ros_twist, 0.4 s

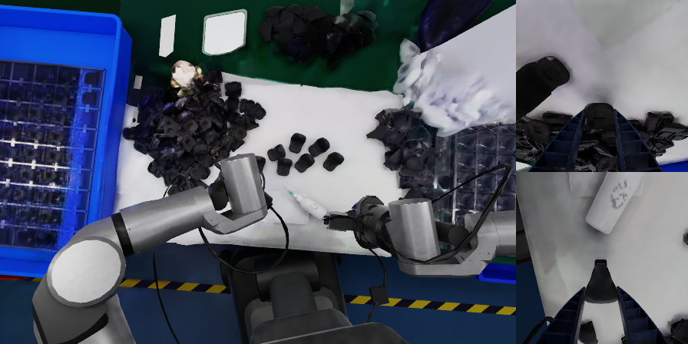R 193 -226 54, 0 2 -100, 96 -27 0, 39. L 388 86 36, 19 16 -97, -64 77 0, 36. Camera 341 15 798, 4 0 -100, -21 -98 0

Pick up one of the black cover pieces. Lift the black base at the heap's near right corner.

right_twist: {linear: {x: 0.025, y: 0.043, z: 0.026}, angular: {x: 0.32, y: -0.08, z: 0.23}}
right_gripper: {position: 0.026}
left_twist: {linear: {x: -0.013, y: -0.011, z: 0.020}, angular: {x: 0.07, y: -0.11, z: -0.59}}
left_gripper: {position: 0.024}
